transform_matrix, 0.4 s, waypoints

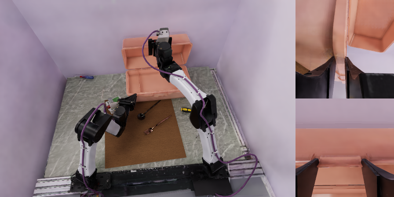R 629 -100 347, 100 1 0, 1 -100 1, 68. L 453 61 113, 97 -23 -5, 5 -1 100, 14. Camera -117 5 946, 55 -3 -84, -8 -100 -2
right matrix: 0.002 0.014 1.000 0.629 0.005 -1.000 0.014 -0.100 1.000 0.005 -0.002 0.347; gripper: 0.068
left matrix: 0.227 0.048 0.973 0.453 0.974 -0.011 -0.227 0.061 0.000 0.999 -0.049 0.113; gripper: 0.014

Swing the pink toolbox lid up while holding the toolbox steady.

right matrix: 0.002 0.040 0.999 0.634 0.004 -0.999 0.040 -0.098 1.000 0.004 -0.002 0.347; gripper: 0.050
left gripper: 0.000
